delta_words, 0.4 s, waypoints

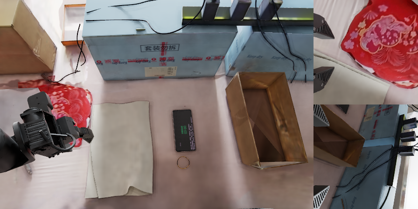R 480 486 134, -35 58 74, 91 1 42, 108. L -258 697 132, 0 100 0, 90 1 44, 57. Camera 762, 0 93 36, 100 0 0

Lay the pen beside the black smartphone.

L left 77 down 1 near 16 ccw 5 close 2
